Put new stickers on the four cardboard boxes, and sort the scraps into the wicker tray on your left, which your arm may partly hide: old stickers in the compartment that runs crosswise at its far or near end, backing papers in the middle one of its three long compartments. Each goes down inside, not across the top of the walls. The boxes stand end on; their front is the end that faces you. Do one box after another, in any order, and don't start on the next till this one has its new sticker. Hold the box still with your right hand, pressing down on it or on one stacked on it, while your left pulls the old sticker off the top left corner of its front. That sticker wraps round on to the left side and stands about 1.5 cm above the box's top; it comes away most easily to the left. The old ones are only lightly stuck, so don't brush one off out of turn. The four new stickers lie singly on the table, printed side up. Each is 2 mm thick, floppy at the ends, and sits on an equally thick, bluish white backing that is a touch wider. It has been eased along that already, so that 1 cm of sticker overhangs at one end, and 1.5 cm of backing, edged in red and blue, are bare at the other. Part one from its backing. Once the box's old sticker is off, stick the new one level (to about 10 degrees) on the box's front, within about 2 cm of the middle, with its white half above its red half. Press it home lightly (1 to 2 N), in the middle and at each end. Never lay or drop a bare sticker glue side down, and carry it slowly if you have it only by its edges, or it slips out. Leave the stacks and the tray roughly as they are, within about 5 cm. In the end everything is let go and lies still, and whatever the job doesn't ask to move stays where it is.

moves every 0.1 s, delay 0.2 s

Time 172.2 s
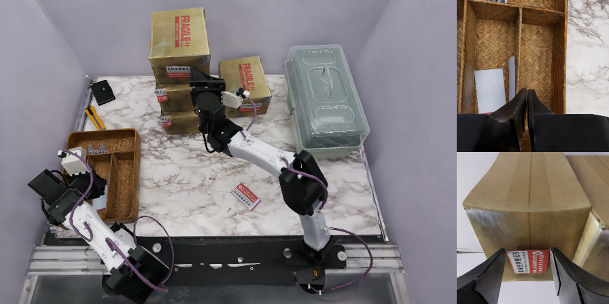C562 R478665409496499600501600501052 L404711340505561579597478510000

L504468529509496505500
L509464534511498506500
L504467529510497506500
L502466531511496505500
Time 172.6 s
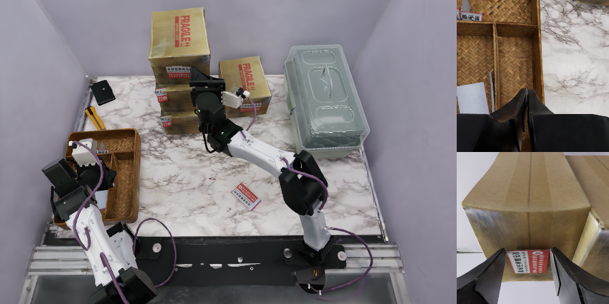C562 R478665409496499600501600501052 L411706347511558581598478503000

L503465533511495505500
L509461538513498505500
L506466533512497505500
L504464534513496504500
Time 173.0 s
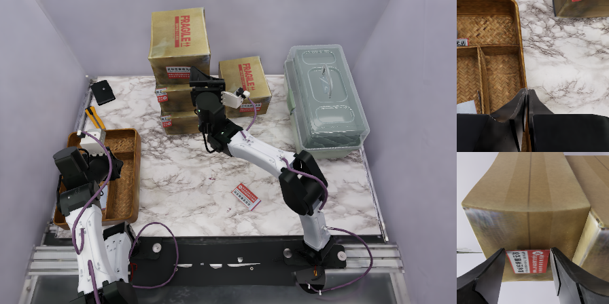C562 R478665409496499600501600501052 L418701353515554583598480495000

L506462536514496504500
L512457541515498504500
L509461535514497504500
L507459536515496503500
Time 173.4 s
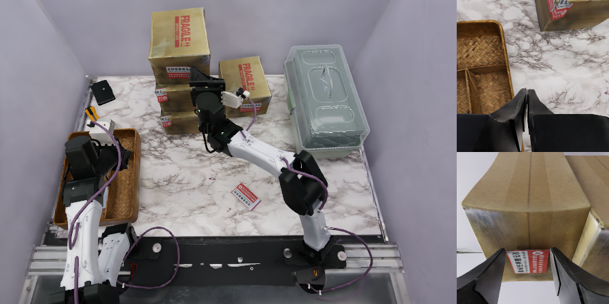C562 R478665409496499600501600501052 L424696360519549585598482489000

L509458536516497503500
L514454541517498503500
L511456535516498502500
L510457536516498501500
